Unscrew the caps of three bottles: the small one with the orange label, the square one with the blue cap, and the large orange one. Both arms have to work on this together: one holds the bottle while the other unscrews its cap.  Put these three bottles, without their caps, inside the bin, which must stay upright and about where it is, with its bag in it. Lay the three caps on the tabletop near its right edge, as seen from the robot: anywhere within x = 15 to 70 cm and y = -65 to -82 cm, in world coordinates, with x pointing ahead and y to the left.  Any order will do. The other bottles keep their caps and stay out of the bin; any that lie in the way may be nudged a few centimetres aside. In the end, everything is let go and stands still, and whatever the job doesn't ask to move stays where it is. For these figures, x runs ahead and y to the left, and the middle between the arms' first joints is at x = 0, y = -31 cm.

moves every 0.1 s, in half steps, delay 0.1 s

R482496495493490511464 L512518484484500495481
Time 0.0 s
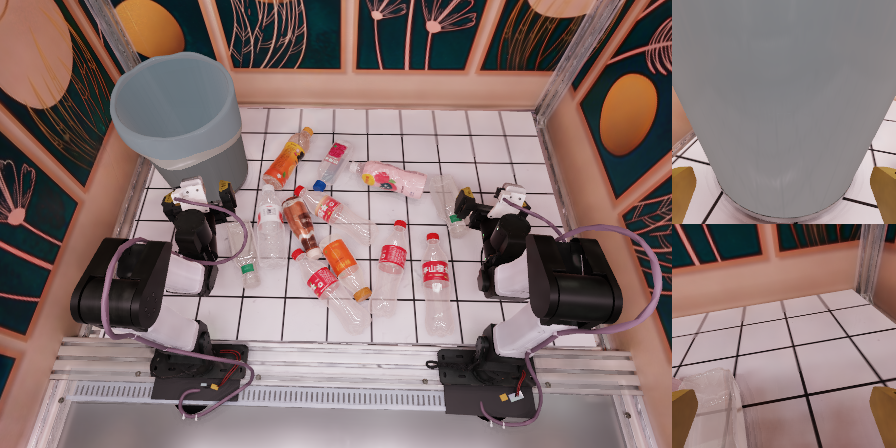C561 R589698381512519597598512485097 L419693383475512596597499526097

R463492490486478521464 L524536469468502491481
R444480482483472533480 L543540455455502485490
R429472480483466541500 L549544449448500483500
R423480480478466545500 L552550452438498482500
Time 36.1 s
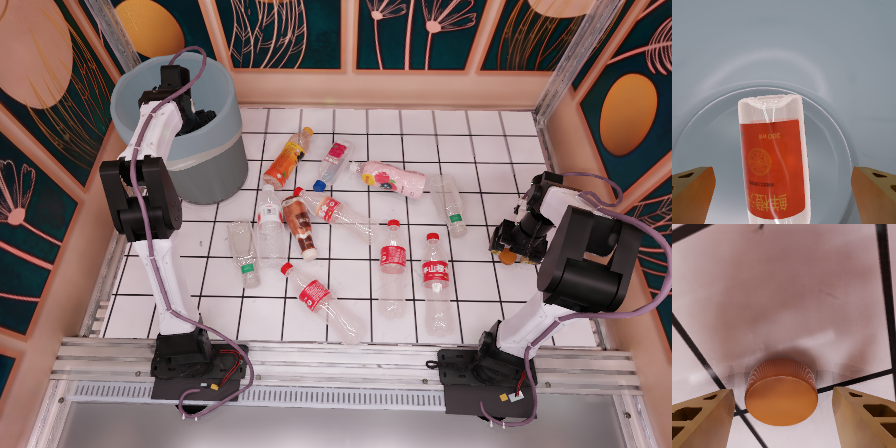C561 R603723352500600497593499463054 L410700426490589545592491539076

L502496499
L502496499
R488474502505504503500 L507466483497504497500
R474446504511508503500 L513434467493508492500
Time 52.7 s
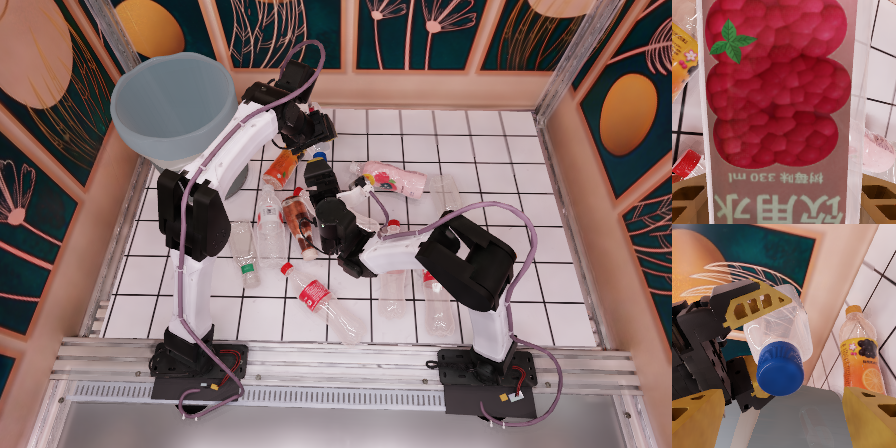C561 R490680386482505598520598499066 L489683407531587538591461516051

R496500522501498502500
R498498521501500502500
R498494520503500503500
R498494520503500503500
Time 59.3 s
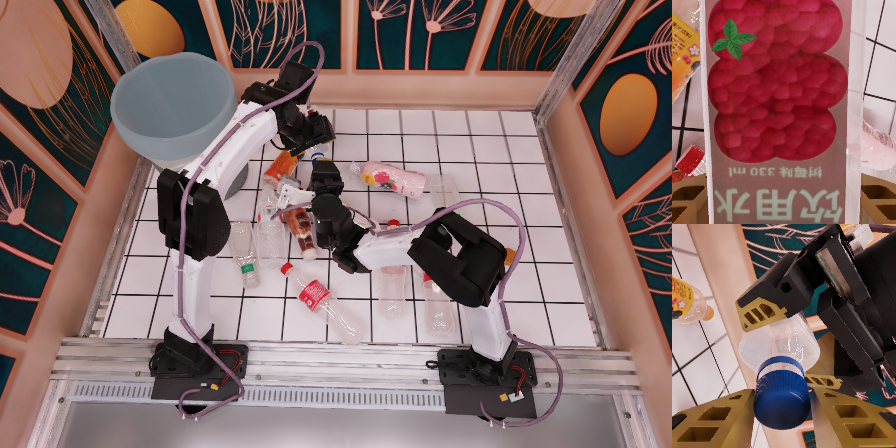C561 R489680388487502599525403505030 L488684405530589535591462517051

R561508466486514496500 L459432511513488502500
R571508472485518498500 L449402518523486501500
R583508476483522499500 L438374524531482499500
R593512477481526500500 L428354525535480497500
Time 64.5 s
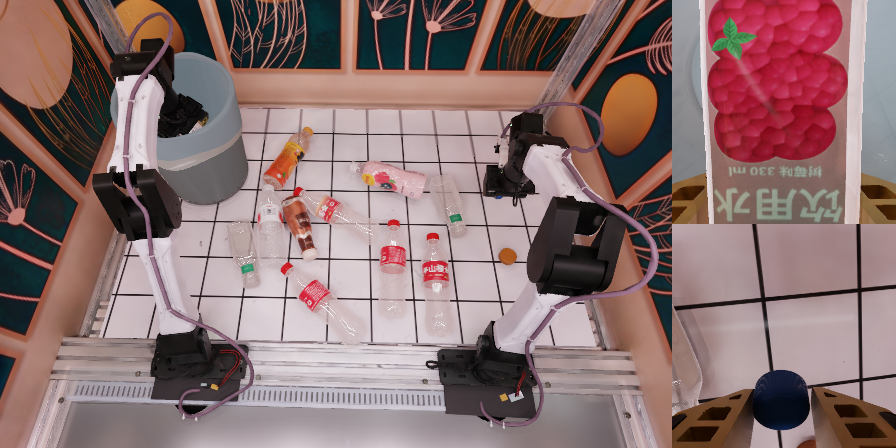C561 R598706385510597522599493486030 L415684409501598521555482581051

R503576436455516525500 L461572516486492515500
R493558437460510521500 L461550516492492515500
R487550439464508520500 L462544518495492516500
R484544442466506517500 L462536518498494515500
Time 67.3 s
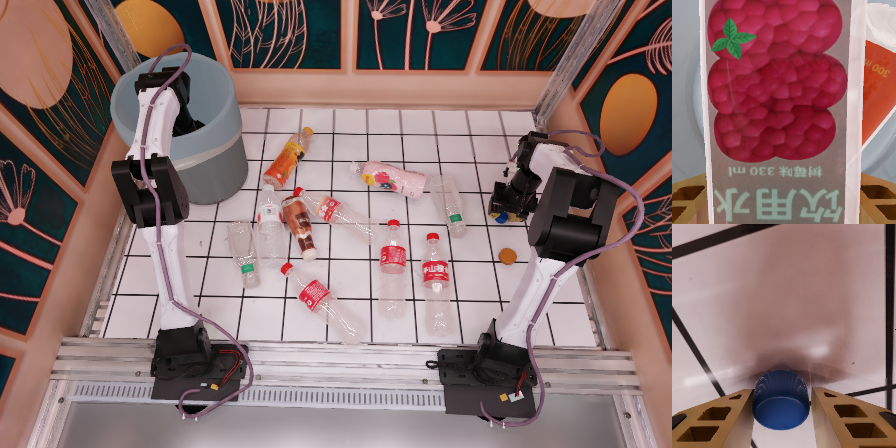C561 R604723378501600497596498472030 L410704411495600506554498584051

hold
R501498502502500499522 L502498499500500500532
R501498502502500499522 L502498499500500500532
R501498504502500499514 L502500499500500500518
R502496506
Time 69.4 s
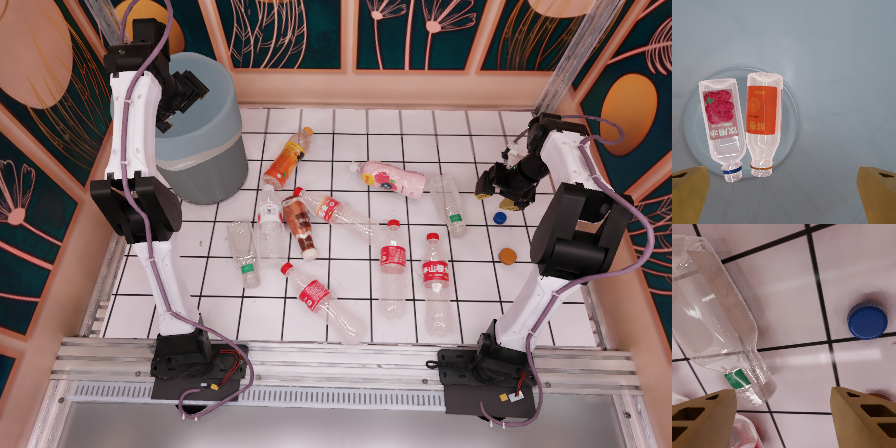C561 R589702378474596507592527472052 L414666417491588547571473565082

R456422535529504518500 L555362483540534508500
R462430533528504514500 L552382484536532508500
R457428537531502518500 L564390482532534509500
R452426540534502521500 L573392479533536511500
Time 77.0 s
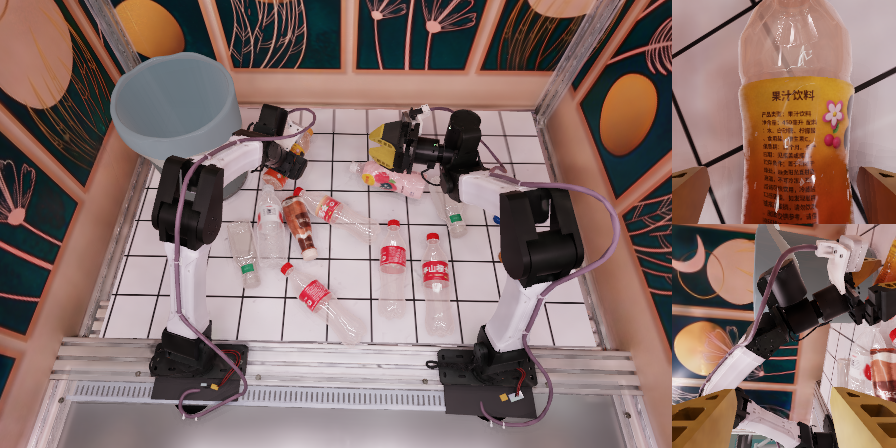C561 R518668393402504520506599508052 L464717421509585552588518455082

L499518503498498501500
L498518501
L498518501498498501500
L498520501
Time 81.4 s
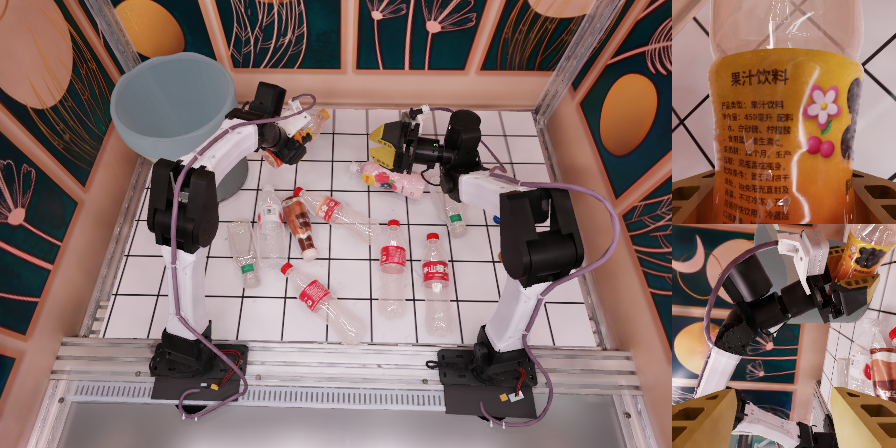C561 R518668393402504520506599508052 L470701421523583551571521433054

L528442435511564507500
L525444431510564505500
L522440430510564505500
L519432433513562502500
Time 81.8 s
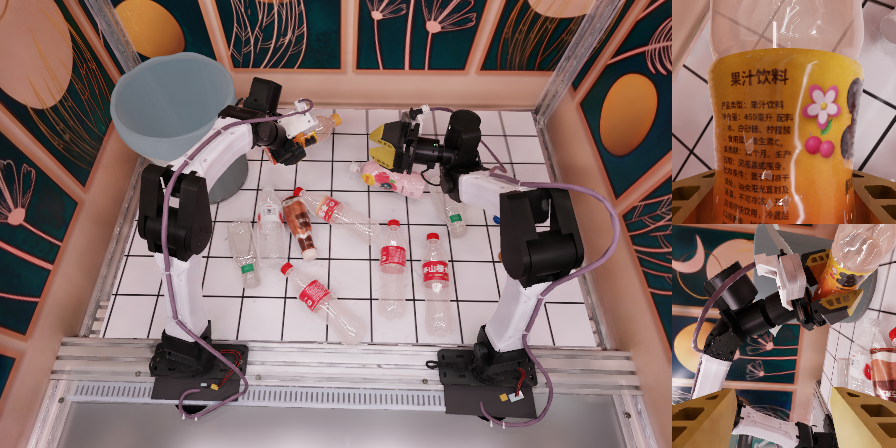C561 R518668393402504520506599508052 L473695416533581548550528418054

L514430437515562502500
L511430436517562501500
L511432436517562501500
L513434433518562498500
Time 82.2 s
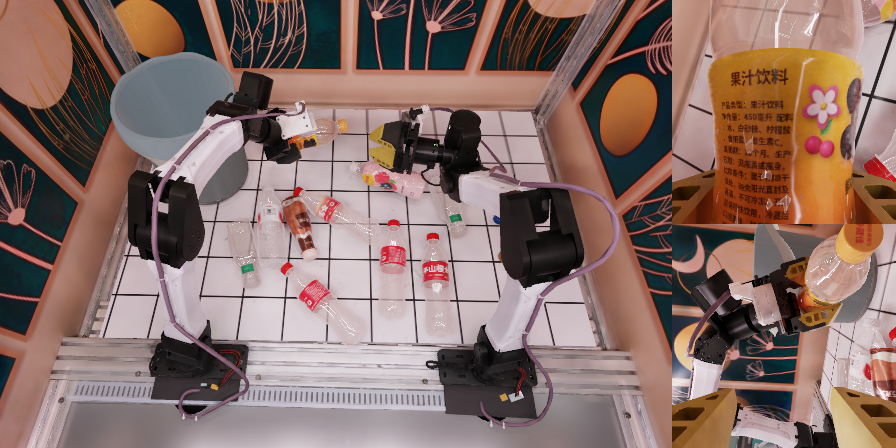C561 R518668393402504520506599508052 L475687411543579544528535411054

L513432433518562498500
L513430435520562496500
L512428438520560496500
L507426456527552500500
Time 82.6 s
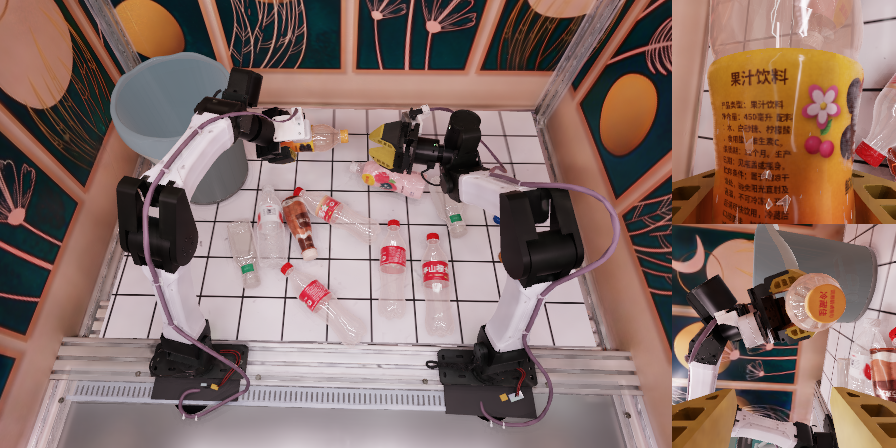C561 R518668393402504520506599508052 L475682406554576537502542409054

L504420474534544502500
L504428478528532502500
L505436477520524498500
L509446474513518496500
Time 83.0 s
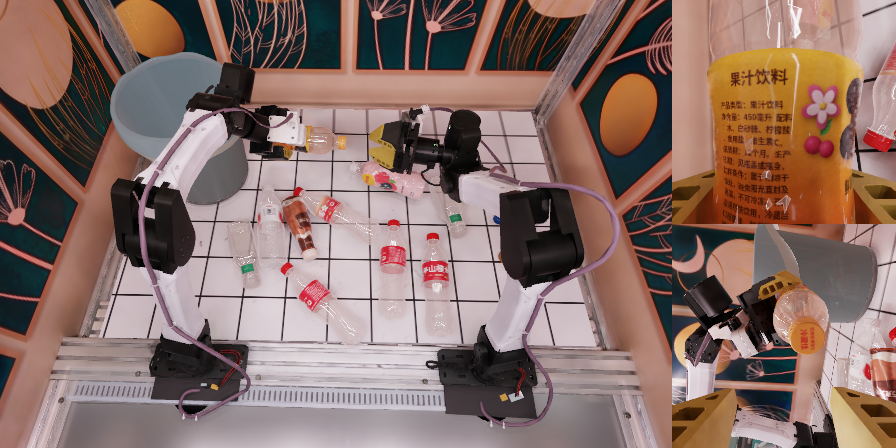C561 R518668393402504520506599508052 L474678406557574537489551415054

L507452470509514495500
L507452470506512494500
L507454470506510494500
L507458475505508494500
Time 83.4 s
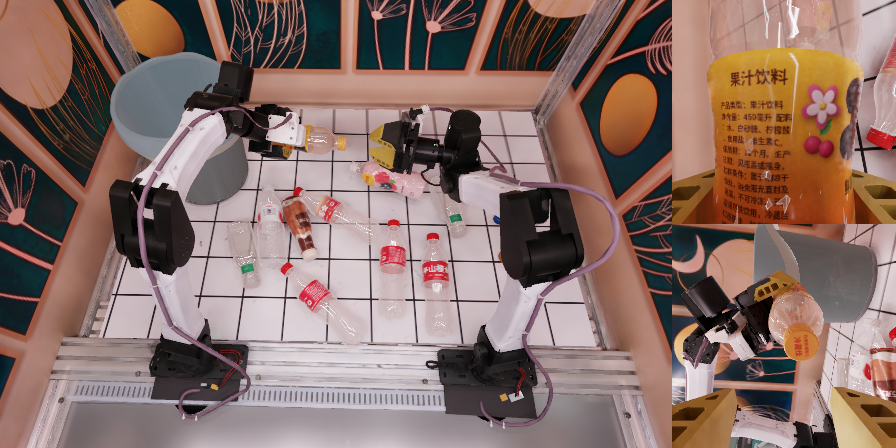C561 R518668393402504520506599508052 L475676405558573537486553416054

L503474484503506497500
L504494492
L502508499
L501510502
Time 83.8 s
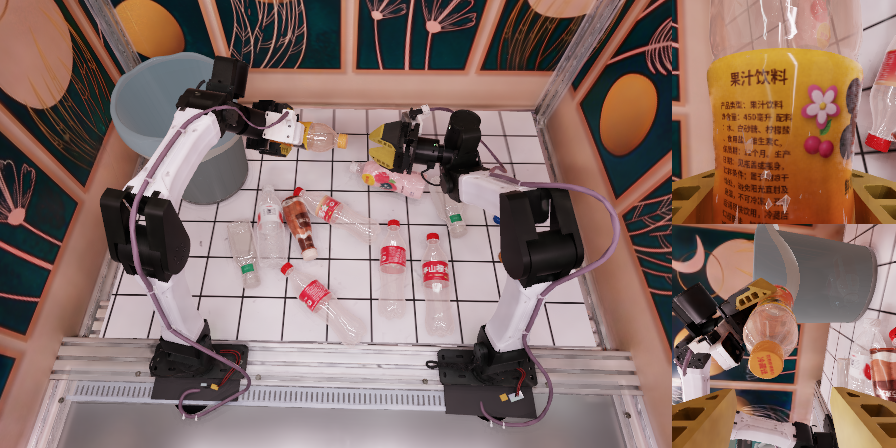C561 R518668393402504520506599508052 L475670402561570537485556418054

L499508504
L499508504
L499508504
L499508504
L499508504
L499508504
L499508504
L501508504
L499508504
L499506504
L501506504
L501504504
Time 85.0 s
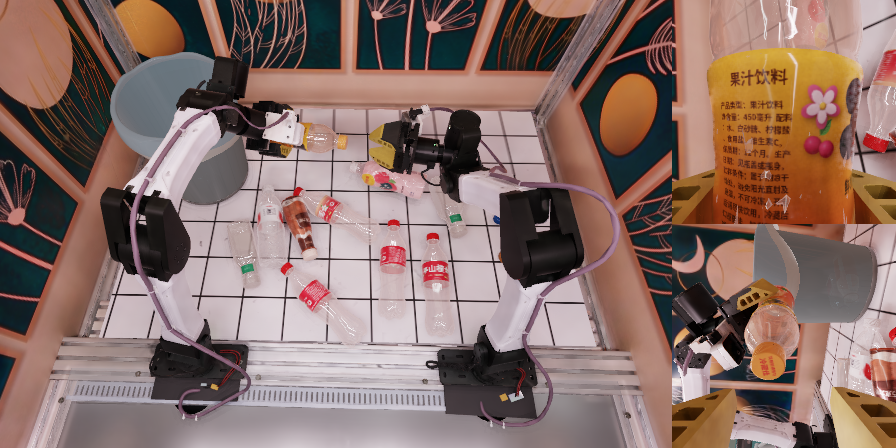C561 R518668393402504520506599508052 L475671402561571536485555418054

hold
hold
hold
hold
R485500505495506497514
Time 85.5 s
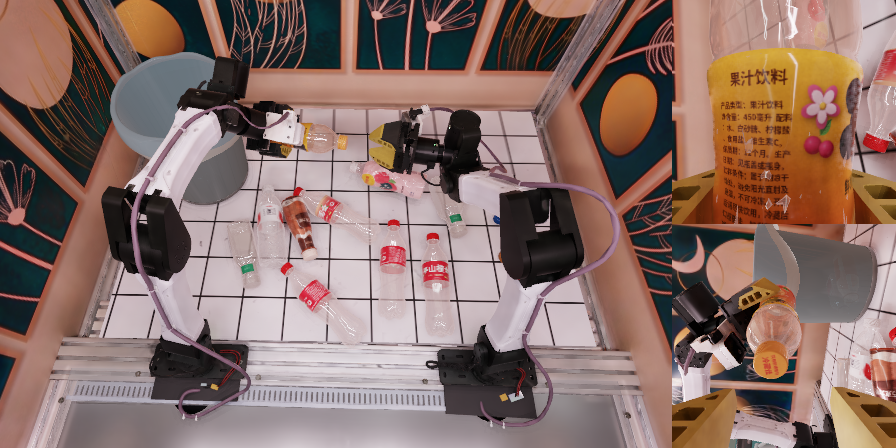C561 R518668393402504520506599508052 L475671402561571536485555418054

R469500510491510497514
R454494508492510496508
R452482507499508498500
R459472511504508501500
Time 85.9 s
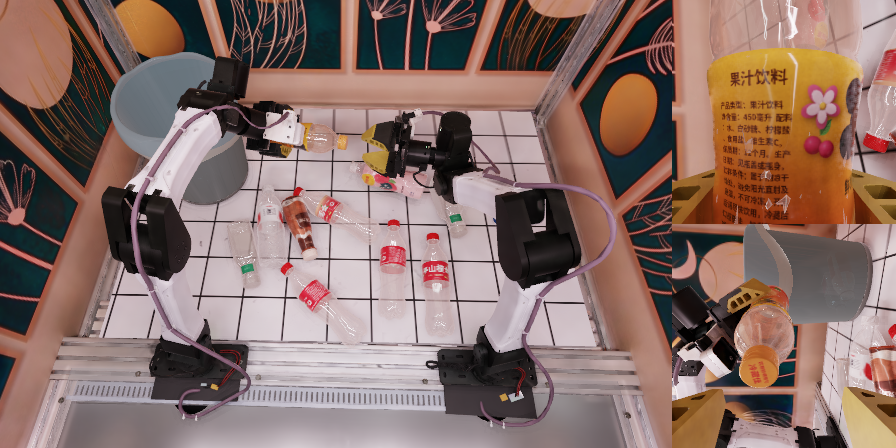C561 R511671392403508522508600502065 L475671402561571536485555418054

R473466515509506501500
R478464515509504503500
R481464512509500503500
R480468508508498504500
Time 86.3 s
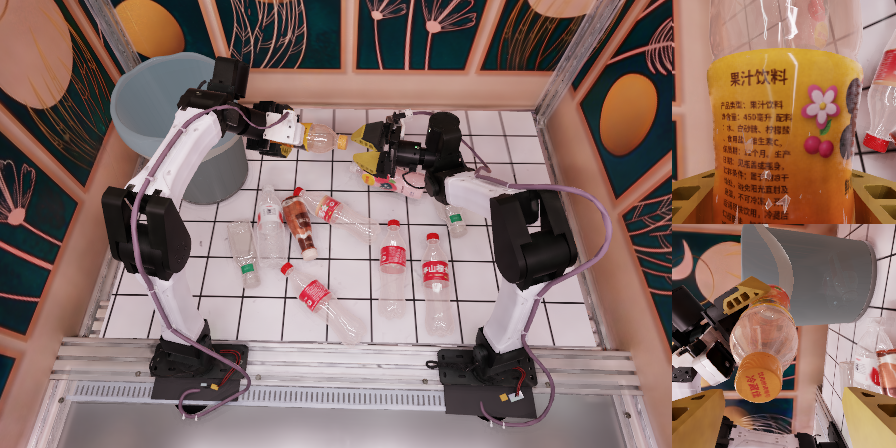C561 R508669392403508522509600503065 L475671402561571536485555418054

R478470505508498504500
R478470503509496503500
R478468503509496503500
R481468506509498503500
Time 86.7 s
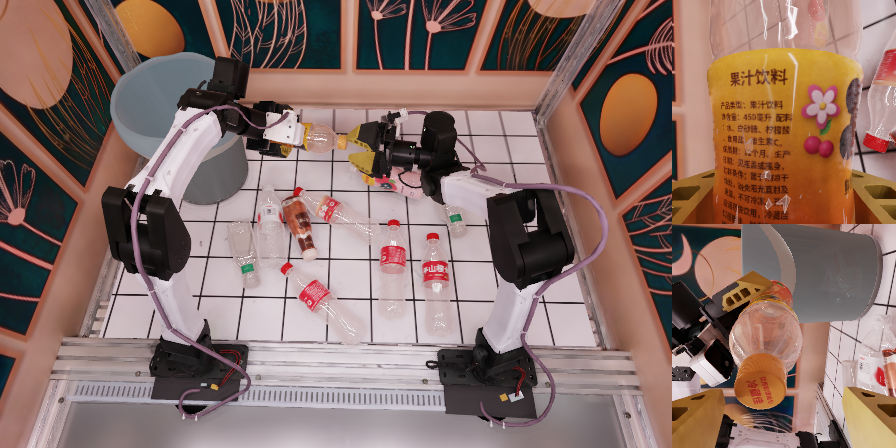C561 R505669391402507520508600504065 L475671402561571536485555418054

R488470508509498503500
R492472509509500503500
R495474510508500504500
R494472508509500503500
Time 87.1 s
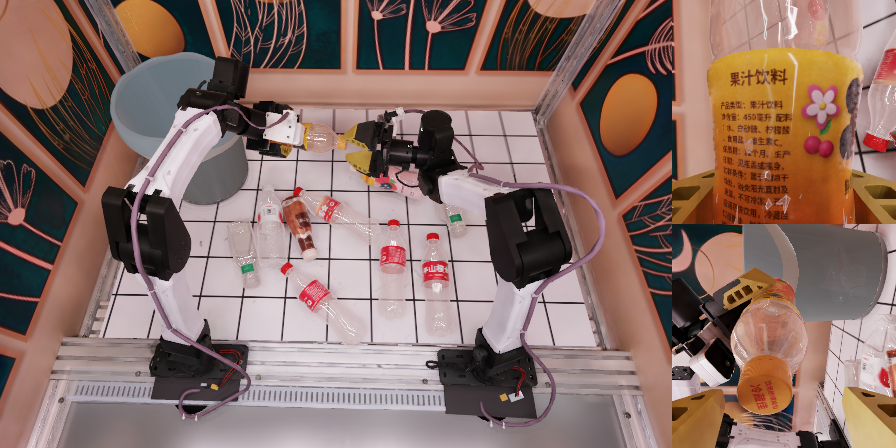C561 R504669391402507520508600504065 L475671402560571536485555418054

R496472508509500503500
R495474506508500504500
R497482503505500503500
R498488501
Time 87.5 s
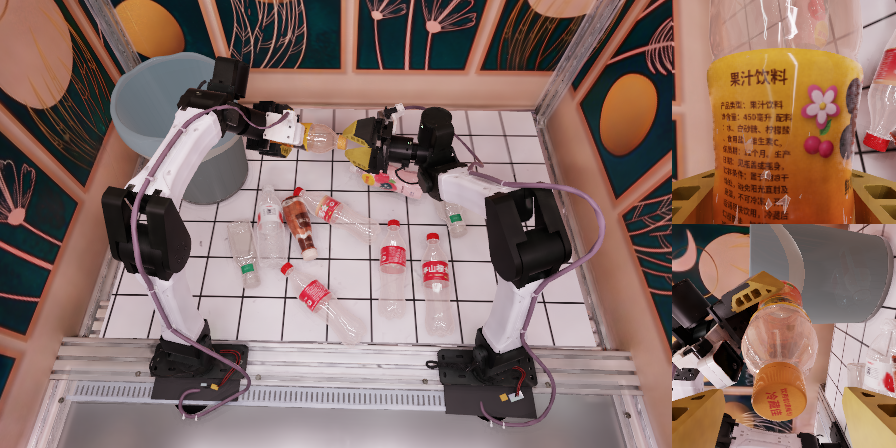C561 R504666392402506520507600506065 L475671402560571536485555418054

R498492501
R500494500
R500496500
hold
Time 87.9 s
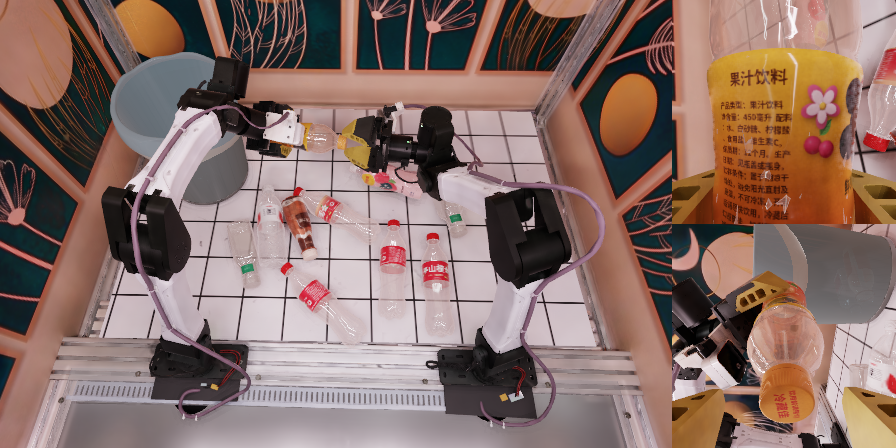C561 R504666392402505519507600507065 L475671402560571536485555418054

hold
hold
hold
R500500500500500500460
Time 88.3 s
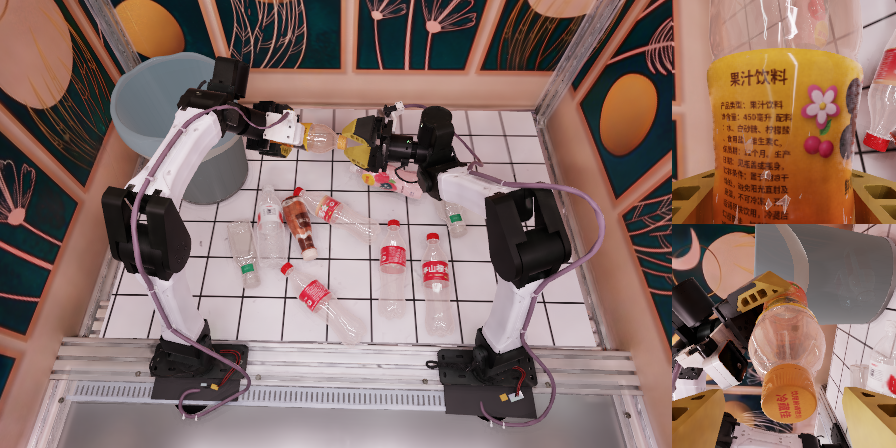C561 R504665392402505520506600507065 L475671402560571536485555418054

R500500500500500500460
R500500500500500500460
R500500500500500500471 L499504498
R500500500500500500472 L499504498
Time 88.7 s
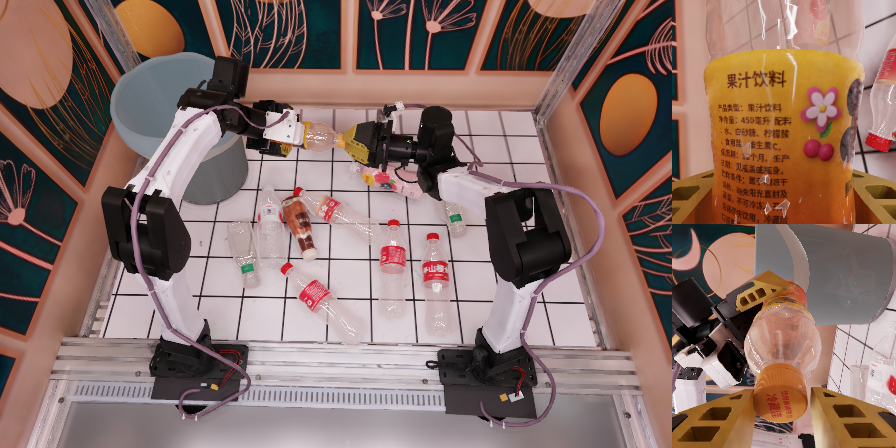C561 R504665392402505520506600507029 L475671403560571537485556418055

R500500500500500500472
hold
R500500500533500492490
R500500500567498485490
R500500500608498477490 L499502498
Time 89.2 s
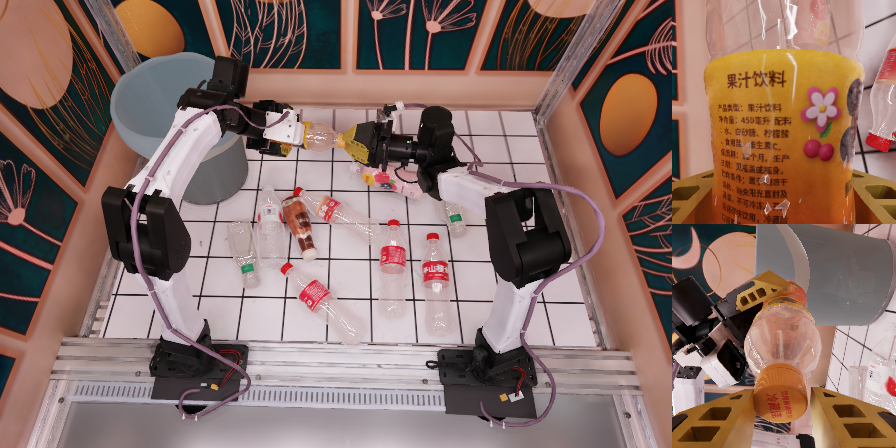C561 R504665392402505520508599513029 L475671403560571537485556418055

R500500500636496472490 L499502496
R500500500653496467490 L499502496
R501500497661496466490 L501502496
R501500497665494465490 L501502496
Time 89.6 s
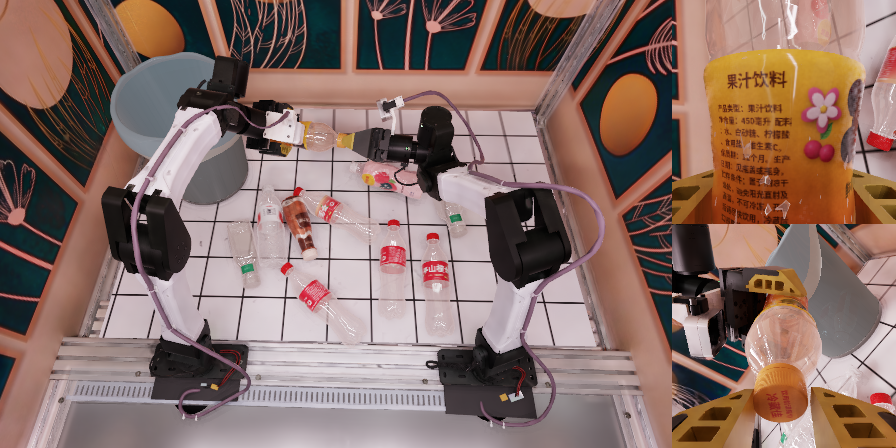C561 R503665393402505521519567572029 L475671403560571537485556418055

R501500497667494464490 L501502496
R501498497669494464490 L501502496
R501498497667494464490 L501502496
R501498497667494464490 L501502496
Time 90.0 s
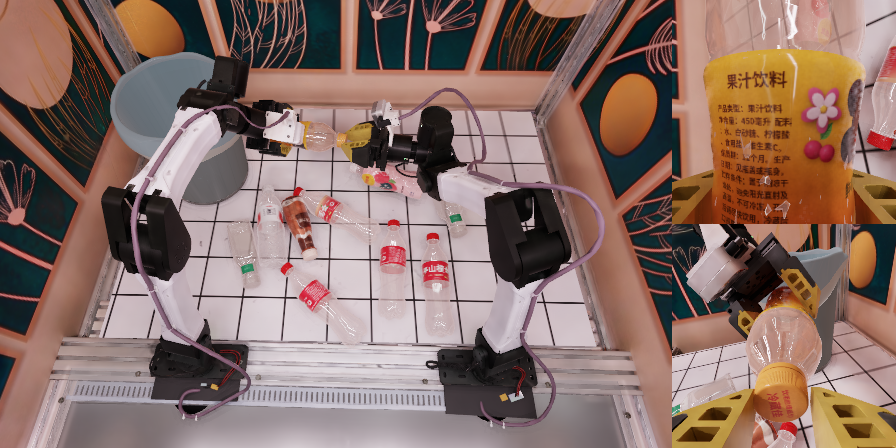C561 R503665393403505522522503597029 L475671403560571538485556418055

R501498497667494464490 L503502495
R501498496667494464490 L505502494
R501498496667494464490 L506502494
R501498496622496474490 L506502494
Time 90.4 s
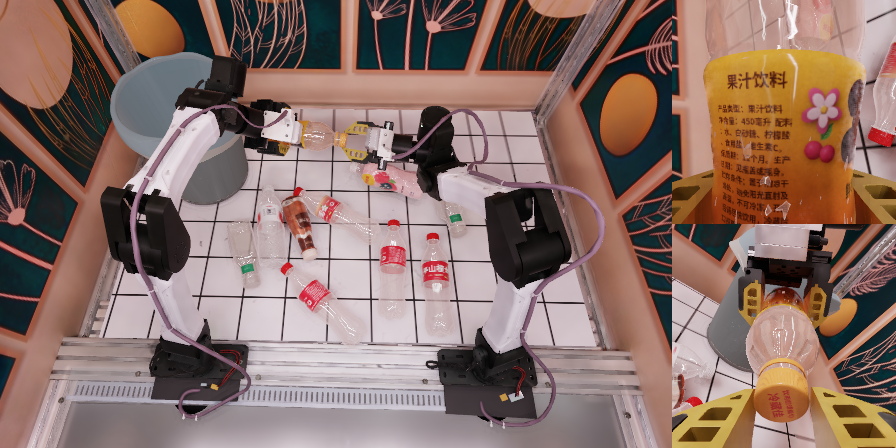C561 R503665393403504523513430570029 L474671403559571538486556418055

R501500496576496482490 L506502494
R500498494539498492490 L506502494
R500498494522498495490 L506502494
R500500494511498496490 L505502494
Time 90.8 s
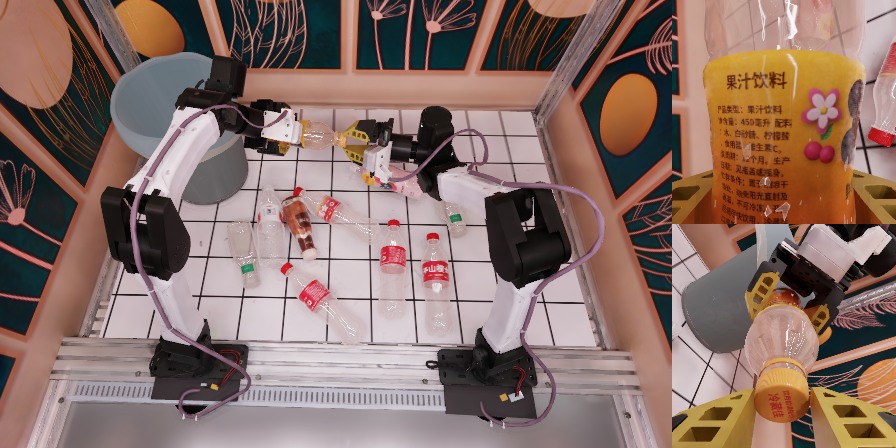C561 R503665393403504523506408538029 L474671403559571538486556418055

R500500494508498498490 L505502494
R500500494 L505502494
R501500496 L505502494
R500500494 L505502494
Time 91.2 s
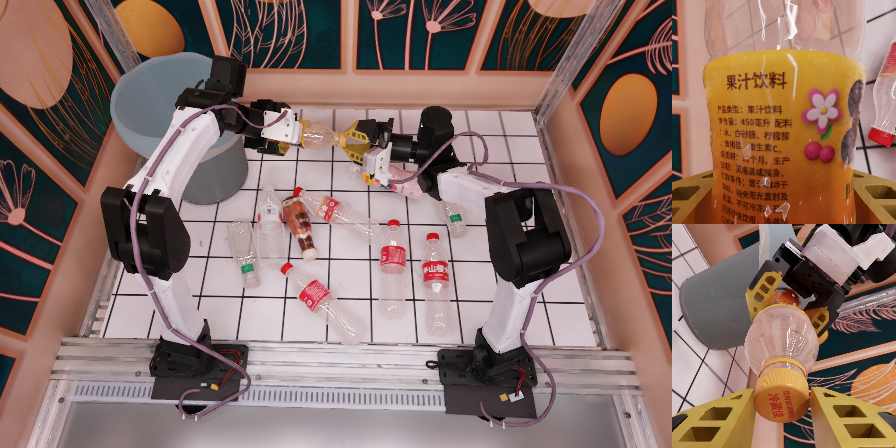C561 R503665393403503523504406533029 L474671403559571538486556418055

R501500496 L505502494
R501500496 L505502494
R501500496 L505502494
L503502495
L503502495
L503502495
L503500497
L503500497
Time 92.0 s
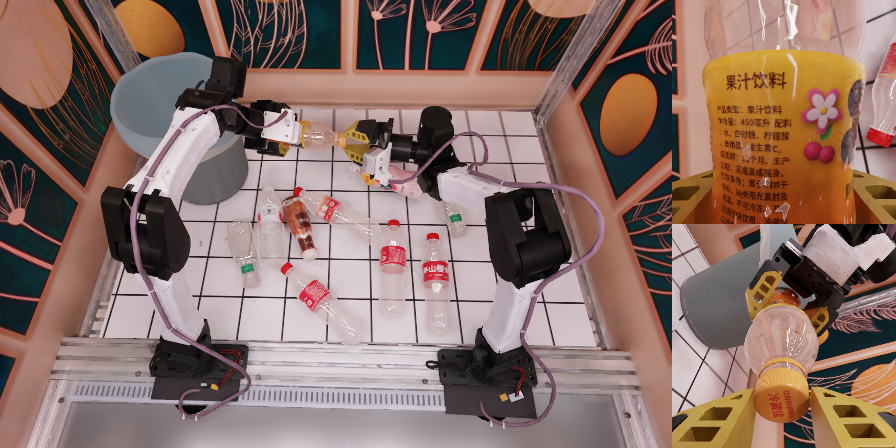C561 R503666393403504523504406533029 L474672403559571538486555418055

L503498497
L503498497
L503498497
L503498497
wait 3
R509498489500494500508
R518496478501488502500
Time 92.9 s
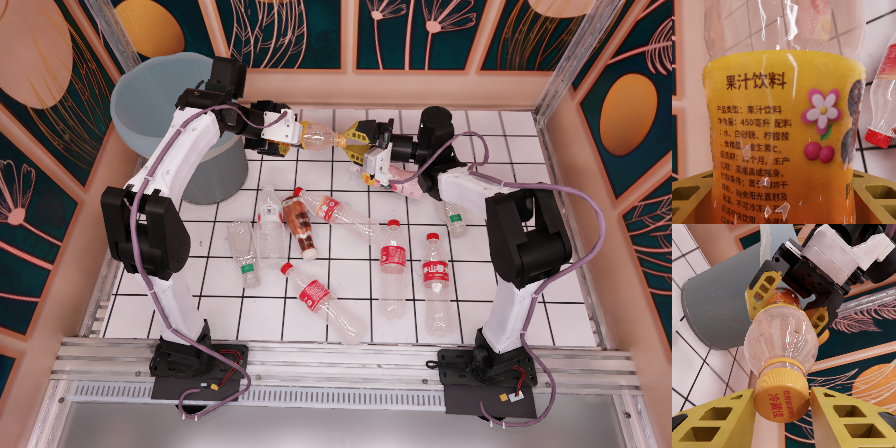C561 R504665392403504523504406534029 L474672403560571537486555418055

R535504485496496499500
R547512496489504497500 L495498504
R552520513484516497500 L470482491501486510500
R556528524475526495500 L447468477500476521500
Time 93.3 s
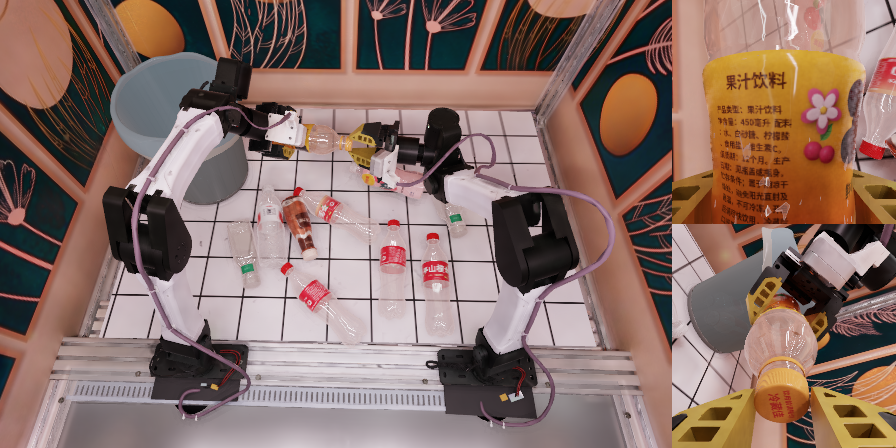C561 R507665389402504521504406535029 L477672401562571534484554417055

R549530529475528495500 L439462473500472525500
R546530525474530496500 L431436467506466527500
R547528523474530496500 L427420468511462528500
R551528522472530496500 L426412471515458529500
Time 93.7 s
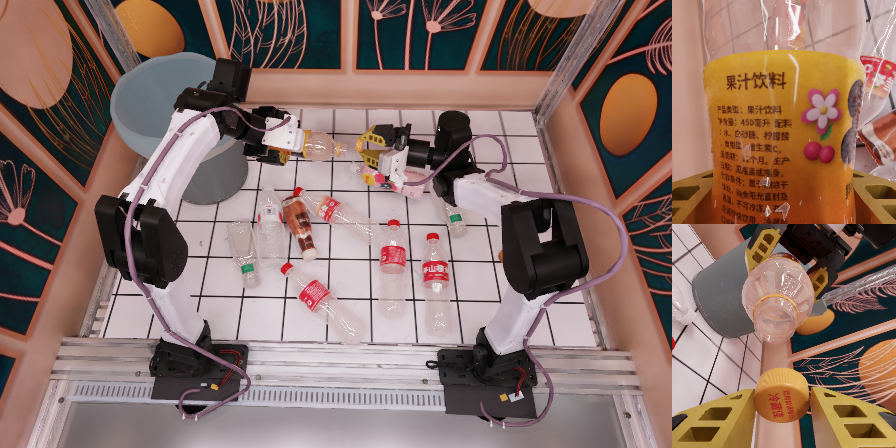C561 R513667391405508530506410543029 L474669394556576533483549415055

R558530524469530495500 L423404474519456528500
R557532522467532496500 L419398477522456524500
R554534519469530495500 L419402483522458523500
R554536519467530496500 L414400485524456522500
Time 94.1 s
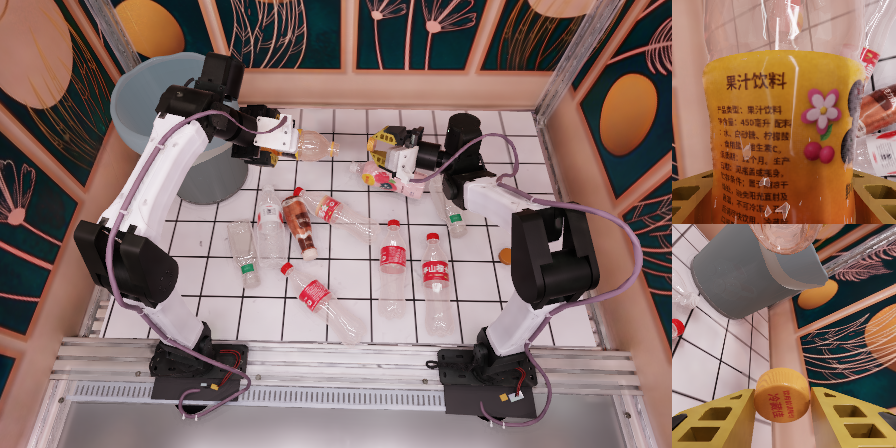C561 R519668392409513540511415552029 L469659387545580540487551415055

R558538519465532496500 L409400484526456523500
R553536517470530497500 L415414489525458519500
R557540516468532498500 L407412491527458521500
R561540514465534496500 L400410494529456520500
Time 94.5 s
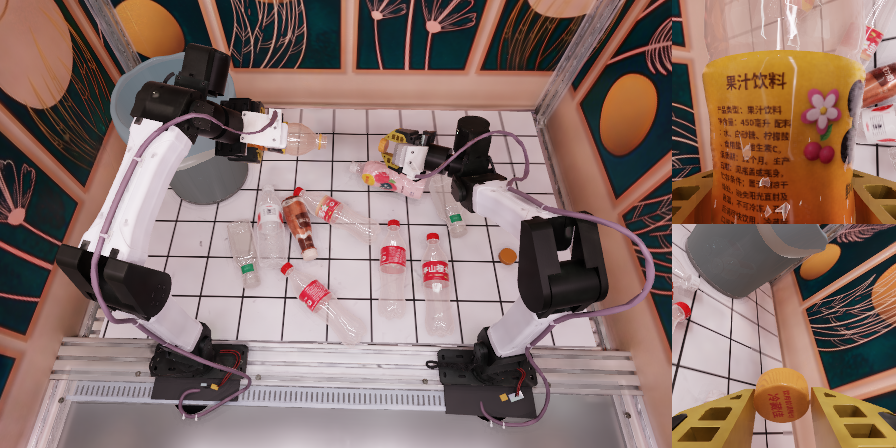C561 R526671393415520549517423561029 L463650382535580549492555417055

R550534514472528498500 L411422503526462517500
R557534514470530497500 L405422505527460519500
R561538512466532498500 L391420507529458518500
R569544512461536497500 L375418510530454522500
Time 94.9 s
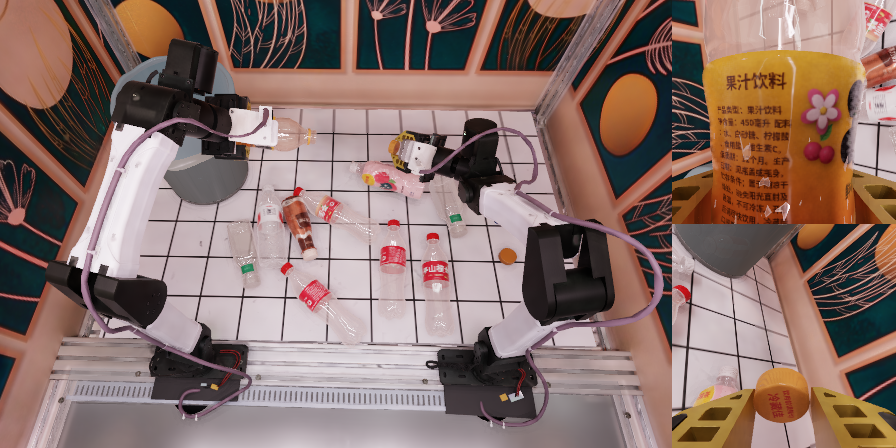C561 R532673394422527556524430568029 L457643380528579555495558419055

R573544511461540497500 L366414506531454524500
R574546508460540498500 L368412506529458525500
R573548506459540496500 L370416505527462525500
R575548506459542496500 L372424507523466526500
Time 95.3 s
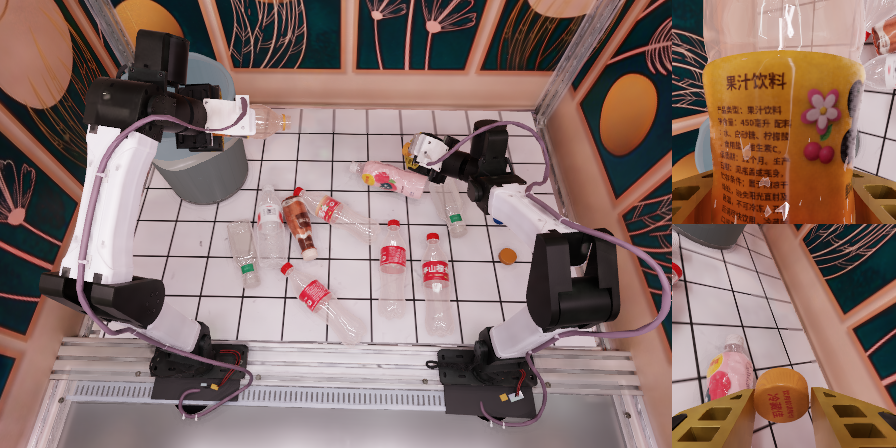C561 R541677395432537563536442573029 L445636381516576563502563423055

R575546506459542496500 L375436508519470526500
R573538506461542497500 L374448512515472527500
R574530508464540499500 L374460519509472529500
R575522512466540498500 L375466531508474531500
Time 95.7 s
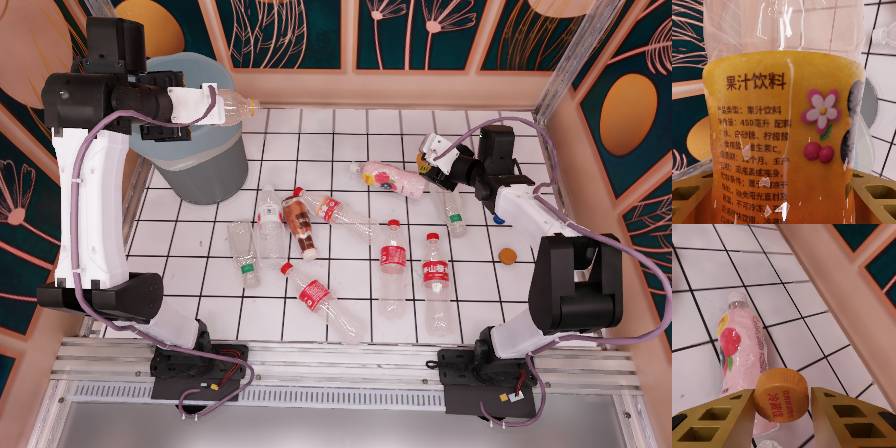C561 R550684394444551565549457576029 L432629381506573568504568427055

R574514515468540498500 L377466536510476532500
R573516513468542498500 L378468545513478534500
R572522509465542496500 L381466550515478535500
R573530506463542497500 L388466563516482539500
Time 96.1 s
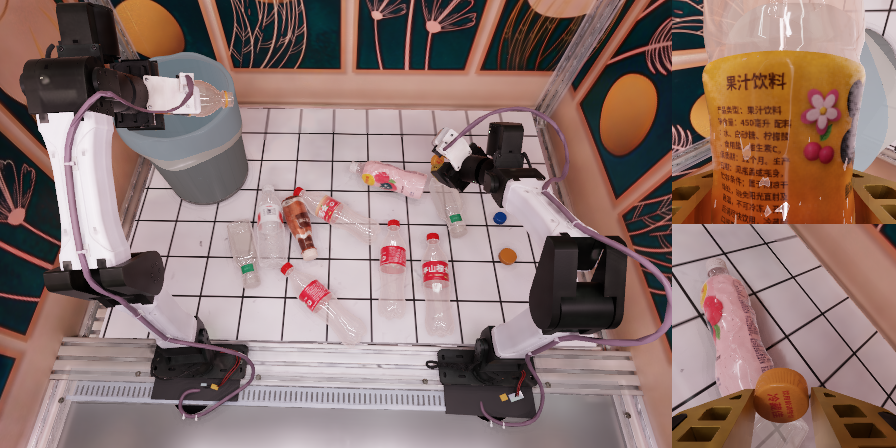C561 R559686395457562566562468571029 L420627386497573568501569427055

R575532506463542497500 L394468575519482540500
R575538506463542497500 L400478582518484538500
R575548506459540496500 L404486587516486539500
R575552504457540497500 L410492587516488537500
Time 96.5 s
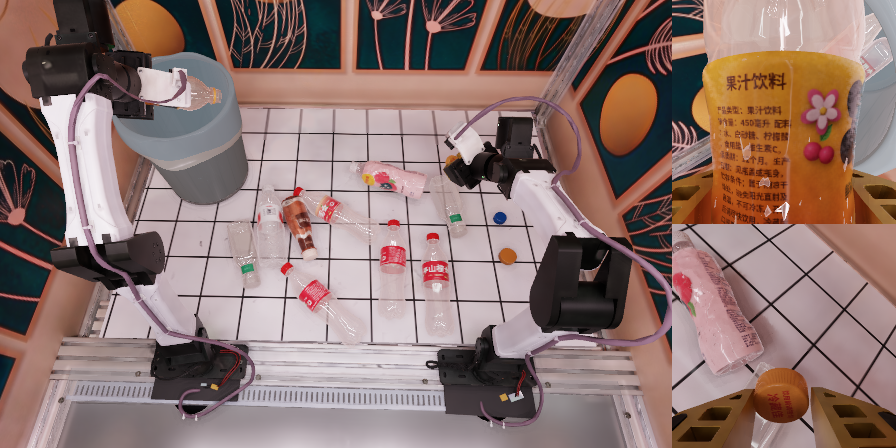C561 R569688395471572563576478561029 L412632396492574567491567426055

R574552502457540497500 L417496589516490537500
R573552498459542496500 L425506582513492534500
R570552497459542496500 L431512580510492531500
R570554497459540496500 L435526575505492528500
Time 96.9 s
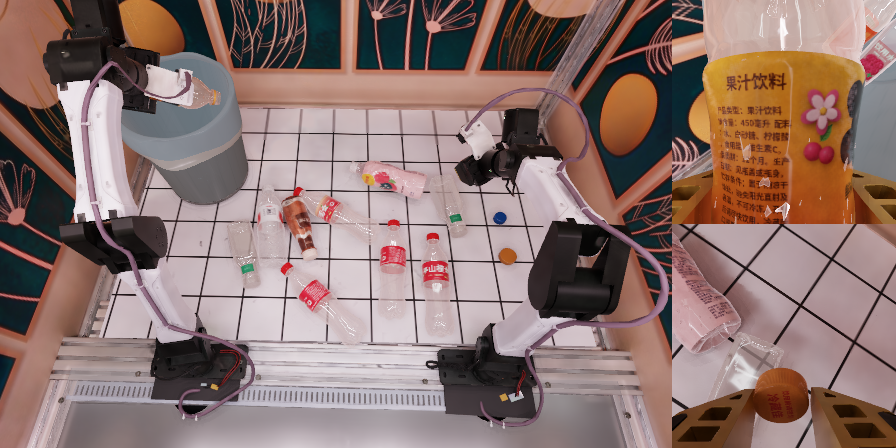C561 R577692395482582554586487549029 L410639407491575566481563425055

R570554497459540496500 L441534571502492527500
R570558495457540497500 L444538564501494525500
R567560492457542497500 L447540559501492523500
R566564490457542497500 L450548554496492520500
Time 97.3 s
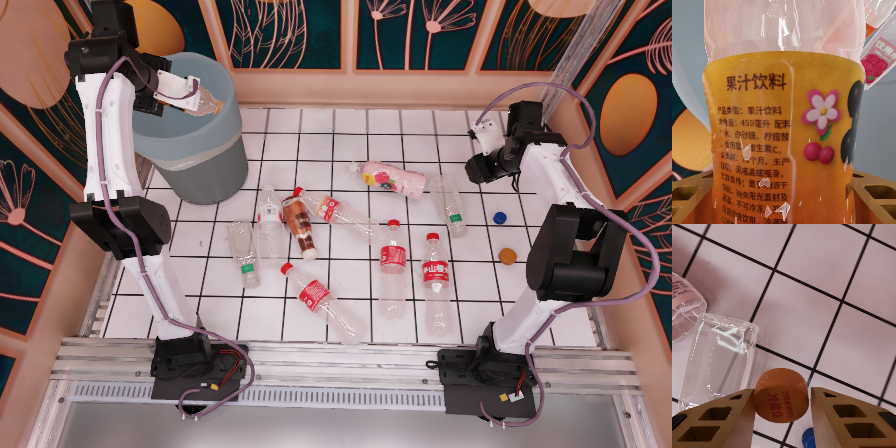C561 R584695395490589545593493536029 L409649413491579561476557422055

R563566487457542497500 L453564550491492519500
R563570487457540497500 L455574543486494517500
R560572485457540497500 L456570533486494515500
R558576484457540497500 L457568522483492514500
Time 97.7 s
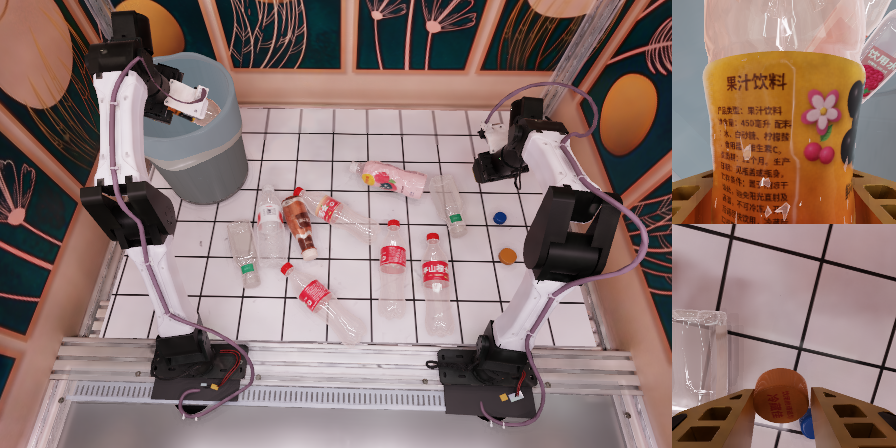C561 R591701396497595531598497519029 L409662418493585552472549417055

R557578482455542497500 L458572513481492512500
R555582481455542497500 L461576502478492509500
R552580479458540499500 L463572497478492509500
R540568475464530499500 L465554494482492510500
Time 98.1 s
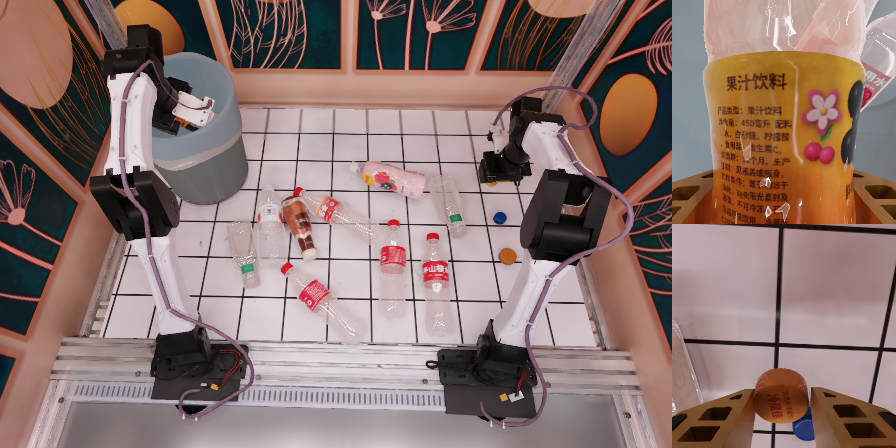C561 R598709397501598517600499501029 L409674420494590542471539413055

R534562475466526498500 L464556492482492508500
R530558476468524499500 L464556492483492507500
R529558480470522499500 L466556492483492507500
R528558476473518500500 L466550492485492507500
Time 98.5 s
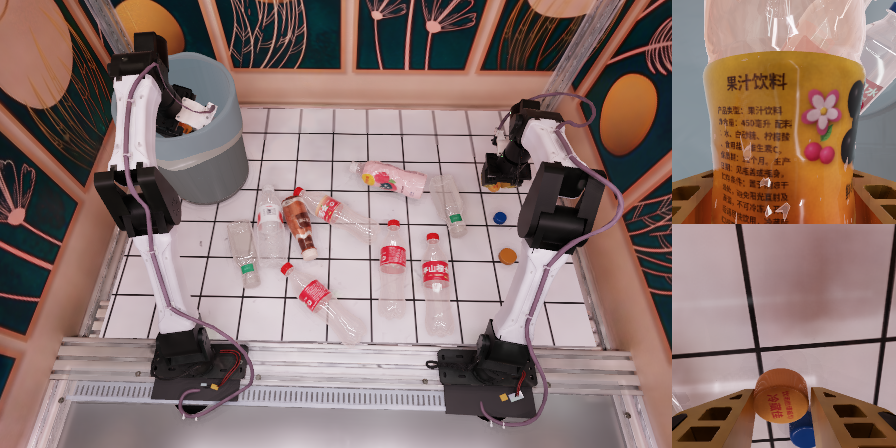C561 R600714397502600508599499489029 L409680420495593537471534411055

R525554480475516501500 L463546497488492508500
R521548485479512500500 L461542497488492510500
R518546492484512501500 L460538500491492511500
R518546490484510501500 L458538501491492511500
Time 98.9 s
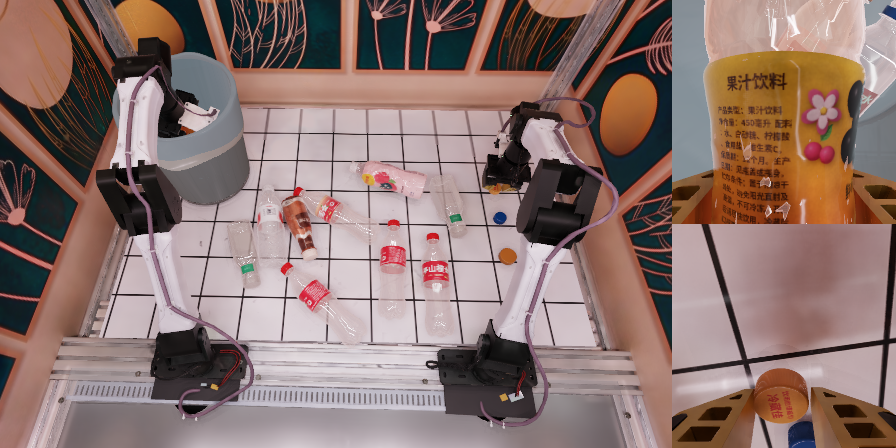C561 R602718397502600504598499482029 L409685419496594533471531409055

R517548493484510503500 L458536501491490511500
R517548495484510503500 L456534501493490513500
R516546491484508503500 L456530501493490513500
R514542485484506503500 L456522501495490512500
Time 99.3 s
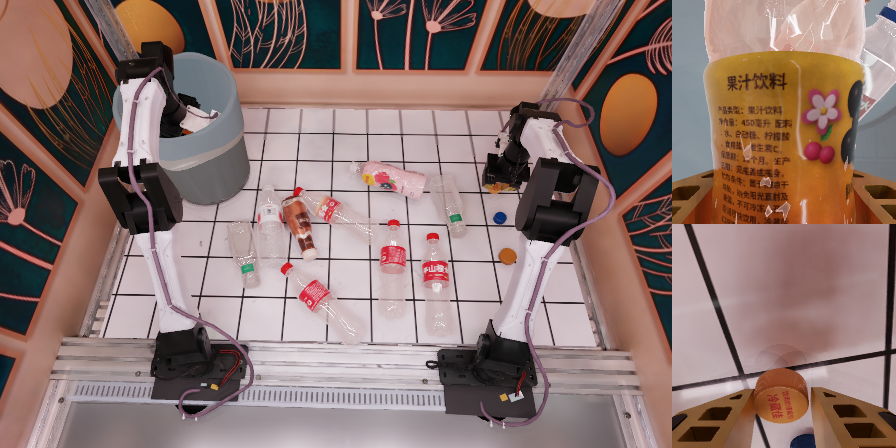C561 R603720399501600504598499478029 L409688419496595531471529409055

R511538482484504503500 L458516501497490511500
R511536482486504502500 L457516503497490511500
R511536482484502503500 L459516502497490511500
R511536482484502503500 L458516501497490511500
